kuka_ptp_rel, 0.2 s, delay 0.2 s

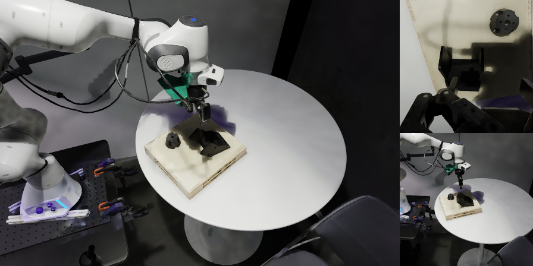R joints -17 0 11 -114 0 116 -14, 559 -57 202, 1 -1 -100, -16 99 -2, 84. Camera 341 -648 837, 24 61 -75, 93 -36 0

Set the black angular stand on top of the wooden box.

PTP_REL {A1 -0.01, A2 -0.05, A3 -0.01, A4 -0.02, A5 0.01, A6 -0.01, A7 -0.01}
GRIP(84.0)
